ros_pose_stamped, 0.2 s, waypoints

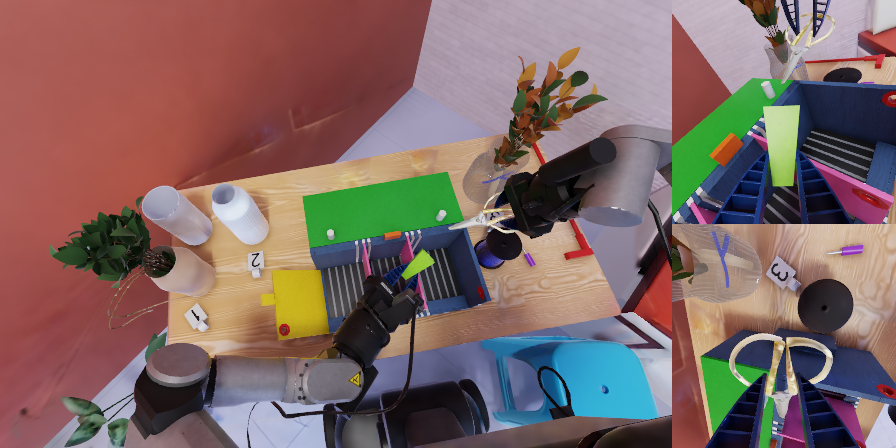R 410 -233 235, 24 1 -97, -97 -8 -24, 29. L 334 -15 184, 62 -73 -30, -79 -54 -30, 24. Camera 199 138 895, 37 -2 -93, -19 -98 -5
right_pose: {position: {x: 0.4103, y: -0.2329, z: 0.2354}, orientation: {x: -0.729, y: 0.674, z: -0.083, w: 0.086}}
right_gripper: {position: 0.0292}
left_pose: {position: {x: 0.3344, y: -0.0155, z: 0.1837}, orientation: {x: 0.668, y: -0.450, z: 0.570, w: 0.161}}
left_gripper: {position: 0.0240}

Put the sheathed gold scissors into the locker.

right_pose: {position: {x: 0.3983, y: -0.1658, z: 0.2763}, orientation: {x: -0.850, y: 0.499, z: -0.146, w: 0.086}}
right_gripper: {position: 0.0000}
left_pose: {position: {x: 0.3344, y: -0.0156, z: 0.1836}, orientation: {x: 0.668, y: -0.450, z: 0.570, w: 0.162}}
left_gripper: {position: 0.0000}
